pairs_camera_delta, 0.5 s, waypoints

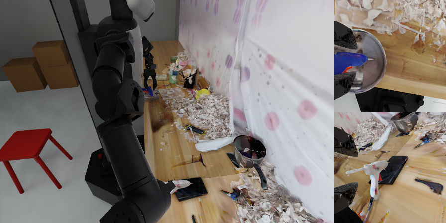R -4 288 615, 36 10 93, -68 71 19, 53. L -133 -177 1349, 3 94 34, -94 14 -32, 45. Camera 742, 0 -79 -61

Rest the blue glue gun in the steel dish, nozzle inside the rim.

R: position x=+0 y=+0 z=+0 rotation rx=+0.0 ry=+0.0 rz=+0.0 grip=+1 | L: position x=+3 y=-37 z=-18 rotation rx=+0.1 ry=+0.1 rz=-0.7 grip=+1
